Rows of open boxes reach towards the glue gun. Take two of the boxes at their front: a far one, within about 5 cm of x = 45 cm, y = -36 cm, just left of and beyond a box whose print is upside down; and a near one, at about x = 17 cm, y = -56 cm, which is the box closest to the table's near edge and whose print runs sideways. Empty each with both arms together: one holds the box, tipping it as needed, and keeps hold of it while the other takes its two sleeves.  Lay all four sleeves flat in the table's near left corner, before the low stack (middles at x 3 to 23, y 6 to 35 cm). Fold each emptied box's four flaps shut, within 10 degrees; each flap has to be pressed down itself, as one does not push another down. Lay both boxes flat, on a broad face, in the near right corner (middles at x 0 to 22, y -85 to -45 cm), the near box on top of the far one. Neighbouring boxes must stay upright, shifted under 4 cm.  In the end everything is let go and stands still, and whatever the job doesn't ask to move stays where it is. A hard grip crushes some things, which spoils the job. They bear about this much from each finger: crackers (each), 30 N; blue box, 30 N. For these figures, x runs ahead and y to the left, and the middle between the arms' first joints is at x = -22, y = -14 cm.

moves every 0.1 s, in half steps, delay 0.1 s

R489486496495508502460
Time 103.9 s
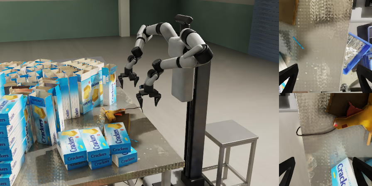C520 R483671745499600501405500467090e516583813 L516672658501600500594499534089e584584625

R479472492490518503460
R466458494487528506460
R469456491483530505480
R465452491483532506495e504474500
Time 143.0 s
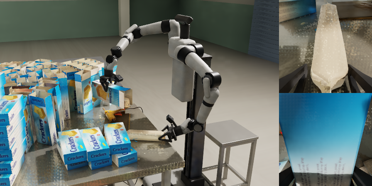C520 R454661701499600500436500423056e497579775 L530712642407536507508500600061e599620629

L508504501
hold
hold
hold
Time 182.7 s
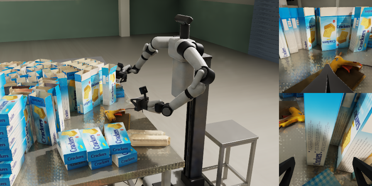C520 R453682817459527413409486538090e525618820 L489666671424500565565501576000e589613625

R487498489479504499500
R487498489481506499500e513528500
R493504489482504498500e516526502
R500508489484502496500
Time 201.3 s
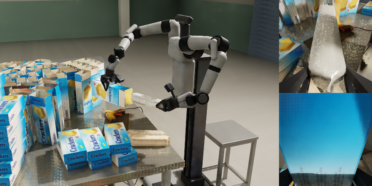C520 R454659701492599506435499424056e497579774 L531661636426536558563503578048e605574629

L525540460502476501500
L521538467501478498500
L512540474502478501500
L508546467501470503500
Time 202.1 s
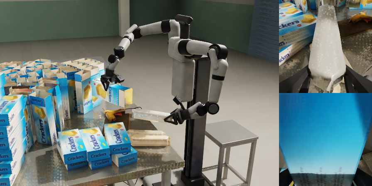C520 R454659701492599506435499424056e497579774 L539676622412536532535502594048e603584626

L513546475504476501500
L514554462502470501500
L511546470501474498500
L508546477502478501500
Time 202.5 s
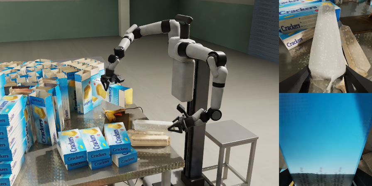C520 R454659701492599506435499424056e497579774 L543686616408537515516500599048e602593625

L508552467499474502500
L508550473500476500500
L502552490501486503500
L497552486499492504500
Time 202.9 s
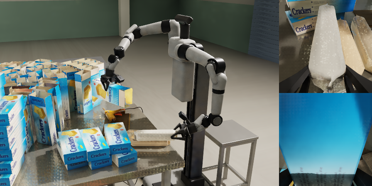C520 R454659701492599506435499424056e497579774 L545696612407538502502500600048e602602625

L499552487499492502500
L499542497502494501500
L494532498
L494526498
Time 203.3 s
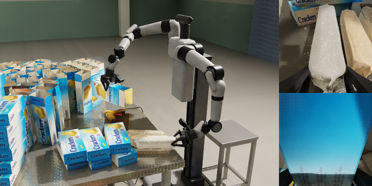C520 R454659701492599506435499424056e497579774 L545706610407537498498500600048e601612627

L496522499
L496518499
L495512496
L493510495
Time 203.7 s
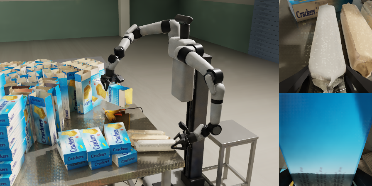C520 R454659701492599506435499424056e497579774 L545710610407537498498500600048e601616628

L495510496
L494510498
L495508496
L495508496
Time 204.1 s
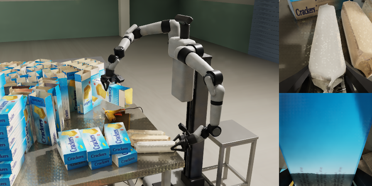C520 R454659701492599506435499424056e497579774 L545712610407537498498500600048e601618628

L497504497499500502515
L499502497500500500515
L499500497500500500511
hold
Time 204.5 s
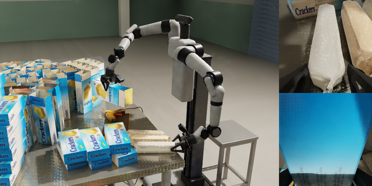C520 R454659701492599506435499424056e497579774 L545713610407537498498500600061e601619629

hold
hold
hold
hold
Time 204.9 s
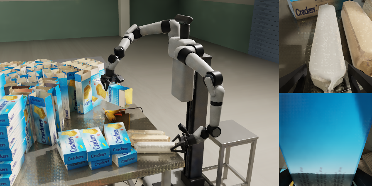C520 R454659701492599506435499424056e497579774 L545712610407536498498500600062e601618628

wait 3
L504476500501502492500
L506450500504506484500
L503424497502510484500
L499416491500510483500
L499434504501510485500
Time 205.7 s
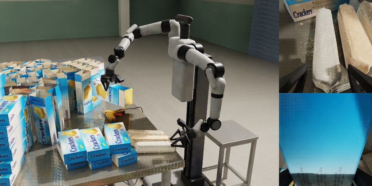C520 R454659701492599506435499424056e497579774 L545704611411546503502496600062e601605626

L483448522500514494529
L471456538501516496528
L472468541503514499517
L466476541500514504500
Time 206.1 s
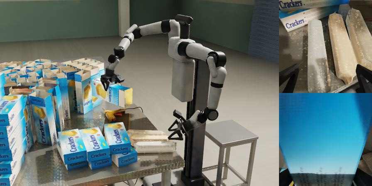C520 R454659701492599506435499424056e497579774 L541694616414550512511495599088e602592625

L464484546499516504500
L454482555502516507500
L451478552501514509500
L449482556502516507500
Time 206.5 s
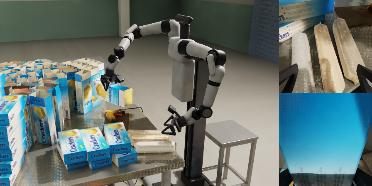C520 R454659701492599506435499424056e497579774 L534690624415548522522495597089e601590625

L448480555501516509500
L446478553498516510500
L446478555499516508500
L446478555501516509500
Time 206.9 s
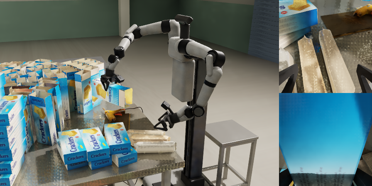C520 R454659701492599506435499424056e497579774 L525687635416544532533496594089e600591625

L444476554500516511500
L445478556501516509500
L447478557501516509500
L448476555500518511500
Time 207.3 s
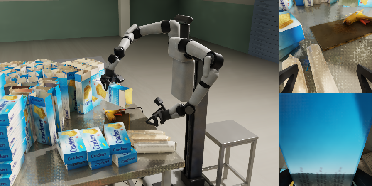C520 R454659701492599506435499424056e497579774 L515684645418540541543497590089e598593624

L447478557501518509500
L448478560501518509500
L447476562501518509500
L448478560501518509500
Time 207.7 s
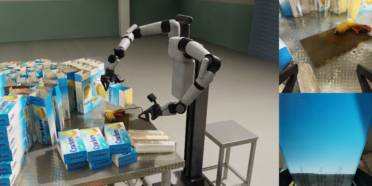C520 R454659701492599506435499424056e497579774 L505681655421535550553499585089e594597624

L451476559503518510500
L449478558502516507500
L447484557500512506500
L454484549500510506500
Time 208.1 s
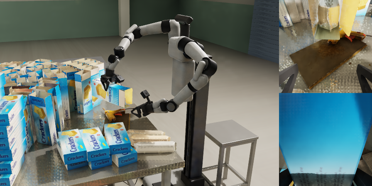C520 R454659701492599506435499424056e497579774 L496678666425532558562501579089e590602624

R501494498503500503500 L454488549504506508500
R501488498508500507500 L448494549507502511500
R501488498506500507500 L458496540505502508500
R503472491512498515500 L466500534512500515500
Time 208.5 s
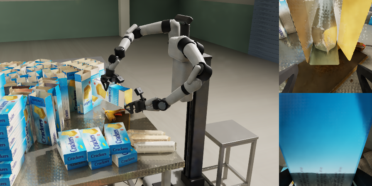C520 R454659701490599508435500424056e497577772 L486676675426526563565502576089e584609625

R505460491521498525500 L462500535519500524500
R511450483525496531500 L471502532524500528500
R515446476524496532500 L486498533528502529500
R517448478524498532500 L493502519526500529500
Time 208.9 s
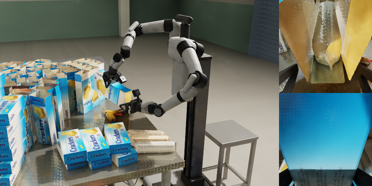C520 R455653700475594522435500424056e499572766 L479675680423505564564503577089e580622629

R517452477524498532500 L493504519526500529500
R517458477521498529500 L494500521523502525500
R517462477519496524500 L494498517520502520500
R510474484511498517500e531466452 L496494511514500514500
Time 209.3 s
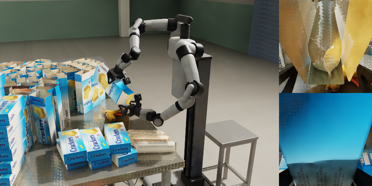C520 R459645696457583536436500423056e503565755 L477675682425480563564503577089e578636637

R503482491507500511500e526470463 L497496508509500510500
R498486495502500505500 L500496506504500506500
R500492496 L499498502
L499496504
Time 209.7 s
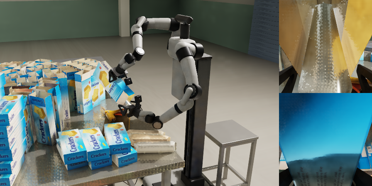C520 R460643695452578540436500423056e507561749 L477675683426473562564503577089e577641640

Re507492494 L499496504
R494506504494500493500e501496509 L502498501494500493500
R487512506488500487500 L505500498488500485500
R484528513479502475500 L510502495479502477500
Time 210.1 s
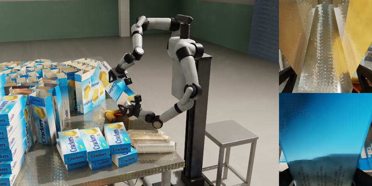C520 R460643695454580538437500422056e506561750 L477675683425476562563502577090e578638639

R482540519475502469500 L511502487474500473500
R483548523476502468500 L514500486472502471500
R484548520476502468500 L513498483472500471500
R494530511484502479500 L506496485483500483500
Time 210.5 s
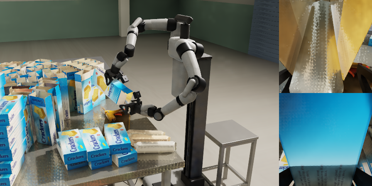C520 R456650698470593524437500422055e502566761 L479677682424502564564502576090e580626631

R495522509488504487500 L507492486487500489500
R497520501488500485500 L513498481487500484500
R497524503485500482500 L517494477484498481500
R497526509487502483500 L510490472483498483500
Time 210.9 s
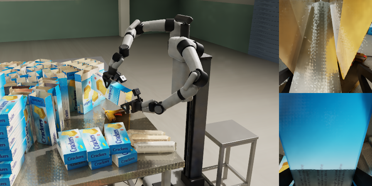C520 R455655699481597515437500422055e500570766 L481676680425517564565502576090e581616627

R495516507491502490500 L508492484491500490500
R499510502494502493500 L509496486494498493500
R501508496492500493500 L512498490493500491500
R501508498492500493500 L512496490493500491500
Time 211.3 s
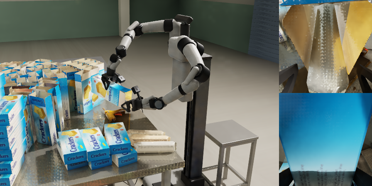C520 R454658700487599510437500423055e499573769 L483675677426527562565503576090e583609625

R499508502494502493500 L505492487494498493500
R500508500496502494500 L510496491495500492500
R499506497494500493500 L510498491495500492500
R501508498494500493500 L509494488494500493500
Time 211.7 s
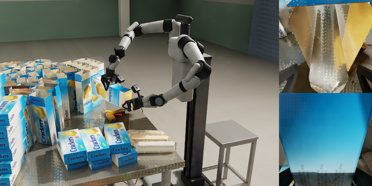C520 R454659700491599508436500423055e498574770 L484674675428533561565503576090e584605624

R500506500495502496500 L507496494
L507500498499500497494
L506504502501500498494
L506504502501500498489
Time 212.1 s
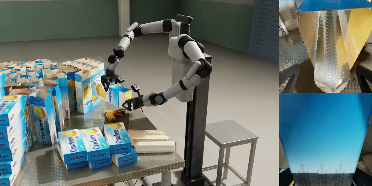C520 R454660701492600506436500423055e498575771 L484673674428535560565503576086e584603624

L506502502501500498489
L504502500501500498489
L504502500501500498489
L502500501500500500489
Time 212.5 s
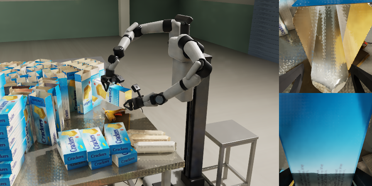C520 R454660700493600505436500423055e498575771 L484673674428535560565503576068e584603624

L502500501500500500489
L502500501500500500489
L500500500500500500489
L500500500500500500489
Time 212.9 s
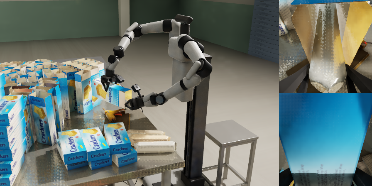C520 R454660700493600505436499423055e498575771 L485673674428536560565502576051e584603624

L500500500500500500489
L500500500500500500489
L500500500500500500494
L500500500500500500494
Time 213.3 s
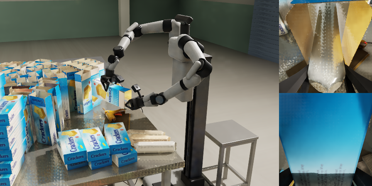C520 R454660700493600505436499423055e498575771 L485673674428536560565502576048e584602624

L498500499500500500494
L500500500500500500505
hold
hold
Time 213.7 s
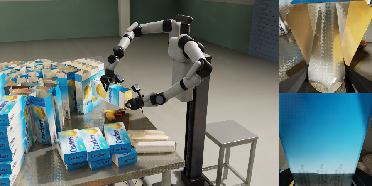C520 R454660700493600505436499423055e498575771 L485673674428536560565502576048e585602624

L510496491
L522492480
L540490466
L548488458
L553492454
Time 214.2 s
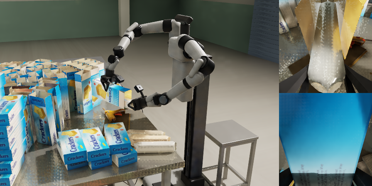C520 R454660700493600505436499423055e498575771 L490672669428536560565502576048e588598624

L556496452
L540498466
L541500464
L549498459
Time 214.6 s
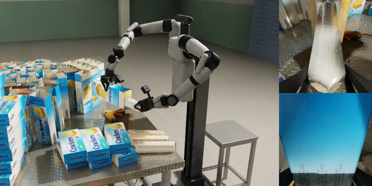C520 R454660700493600505436499423056e498575771 L499671661428536560565503576048e594592624

L544504463
L545508459
L550498457
L544500463
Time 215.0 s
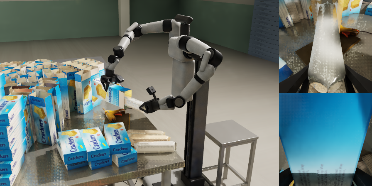C520 R454660700493600505436499423056e498575771 L507670654428535560565503576048e597588624

L545504459
L550500457
L543502465
L547506460
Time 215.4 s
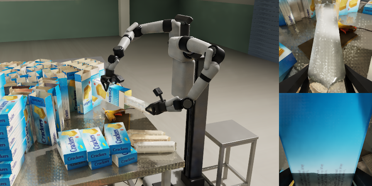C520 R454660700493600505436499423056e498575771 L516670646428535560565503576048e600585625

L551498459
L546500462
L546508455499496497500
L547508453500494500500
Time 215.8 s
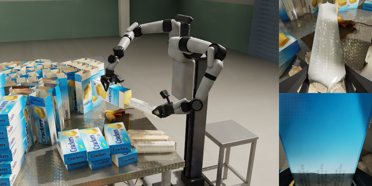C520 R454660700493600505436499423056e498575771 L525670638428536560565503576048e601583626

L546512457501494498500
L541522453501484498500
L536528449500476500500
L530528453501478498500
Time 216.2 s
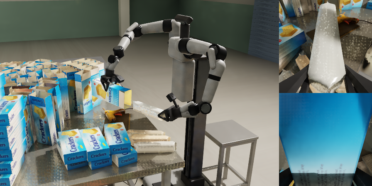C520 R454660700493600505436499423056e498575771 L533673629424535554558503581048e602584626

L526530454501476498500
L523532449501472503500
L524534453502474501500
L527536457503474499500
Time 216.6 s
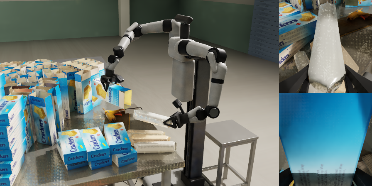C520 R454660700493600505436499423056e498575771 L539679619416536540543502590048e602588625

L525534450500470500500
L522532453500474500500
L523532455502474501500
L523534449501470503500
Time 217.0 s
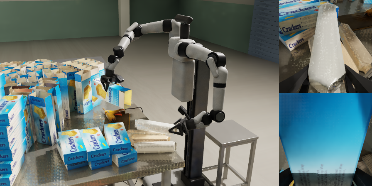C520 R454660700493600505436499423056e498575771 L544685609410537523525501597048e602594625

L522530453500476500500
L517534455499476502500
L519540449499474502500
L516536461499478502500
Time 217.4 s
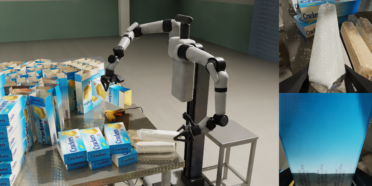C520 R454660700493600505436499423056e498575771 L549692599407537506507500600048e602601625

L511546481500488500500
L503550486499492502500
L502550488501494503500
L503544499502496501500
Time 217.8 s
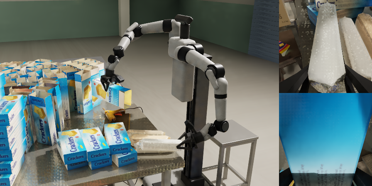C520 R454660700493600505436499423056e498575771 L551702594407536497497500600048e602611626

L501536498
L499526497
L498522499
L499520502
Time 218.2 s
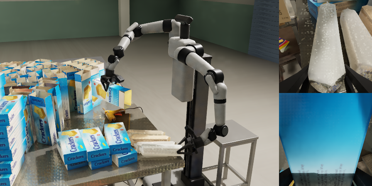C520 R454660700493600505436499423056e498575771 L551707594407536496496500600048e602617628

L498516499
L496512499
L499510497
L498510499
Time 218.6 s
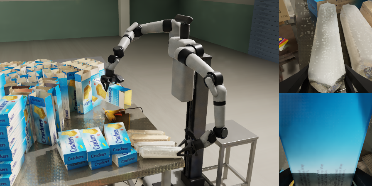C520 R454660700493600505436499423056e498575771 L551710594407537496496500600048e602620629

L498512499
L499510497
L502510501502500501515
L503508503503500499515
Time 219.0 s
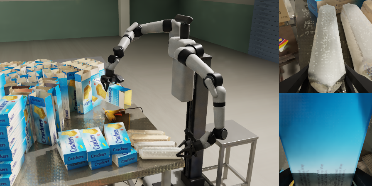C520 R454660700493600505436499423056e498575771 L551711593407536496496501600050e601622629

L503506503501500498511
hold
hold
hold
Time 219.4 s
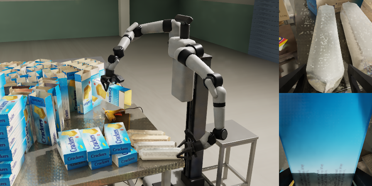C520 R454660700493600505436499423056e498575771 L551712594407536497497500600062e601622630

hold
hold
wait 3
L504474501503502492500
L506448502504506484500
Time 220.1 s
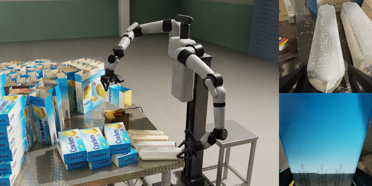C520 R454660700493600505436499423056e498575771 L551712594407537497496499600062e601620629

L503414497502512482500
L497396486501512481500
L478410513502514490500
L463430537502516501500
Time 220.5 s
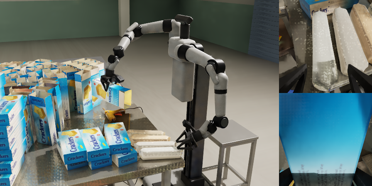C520 R454660700493600505436499423056e498575771 L551698596413549506504495600062e602601625

L453458553504516508500
L456474556505514510500
L459480553505512510500
L454478555504512512500
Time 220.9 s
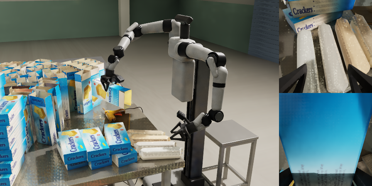C520 R454660700493600505436499423056e498575771 L543690606412545516515494599062e602593625

L449476558503512514500
L451476557505512515500
L451478557505512515494
L451478557503512514494
